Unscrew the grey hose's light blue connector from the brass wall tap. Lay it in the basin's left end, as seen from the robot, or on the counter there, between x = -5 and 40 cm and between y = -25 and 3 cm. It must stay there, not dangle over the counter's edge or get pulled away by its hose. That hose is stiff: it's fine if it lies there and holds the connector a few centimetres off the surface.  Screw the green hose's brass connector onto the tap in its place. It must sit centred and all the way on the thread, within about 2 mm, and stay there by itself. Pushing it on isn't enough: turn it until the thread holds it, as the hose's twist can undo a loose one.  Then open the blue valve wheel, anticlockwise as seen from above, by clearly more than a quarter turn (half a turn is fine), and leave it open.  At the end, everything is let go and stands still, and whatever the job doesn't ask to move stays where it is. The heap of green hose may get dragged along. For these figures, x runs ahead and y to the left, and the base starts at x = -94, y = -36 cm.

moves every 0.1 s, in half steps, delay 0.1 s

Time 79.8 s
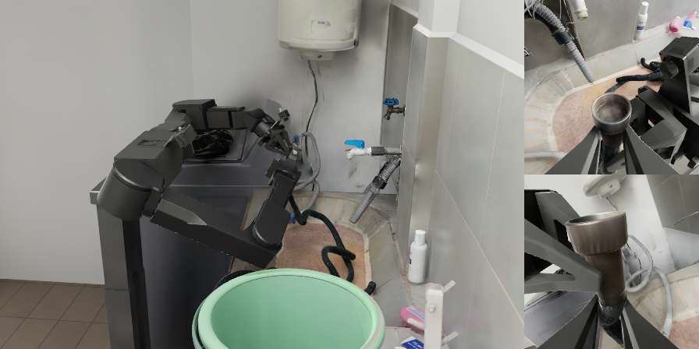C521 R519659702510495599589544493021e502667578 L524648695569557456446500416029e427625761

R498494500 L498504498
R496494500 L498506500
R496494500 L498504500
R496494500 L500502500498500498500
R496494500 L502502498495500493500
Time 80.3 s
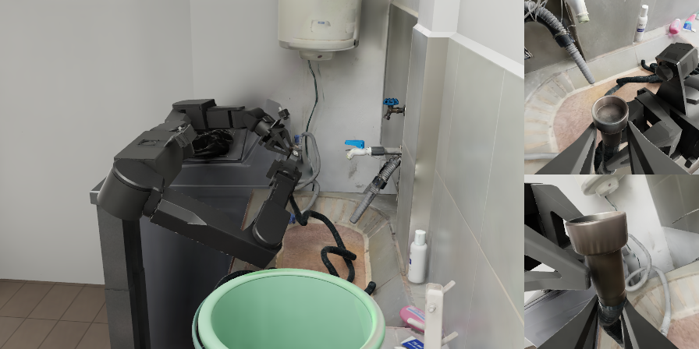C521 R520659702511496599589544493021e502667578 L524648695570556455446500416029e426625761

R496494500 L501504496488500483500
R498494500 L503504494485502474500
R496496500 L501508496483500476500
R496496500 L501508496483500476500
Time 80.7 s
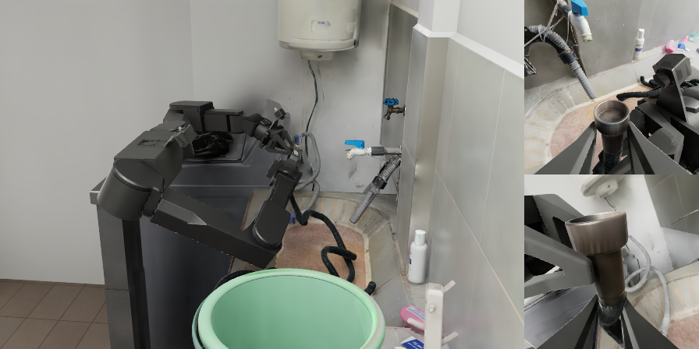C521 R520659702511495599589544492021e502667578 L526647695578537450446500416030e423625761

R496496500 L499506494488502481500
R496496500 L498508496493502491500
L498506496
L498506496
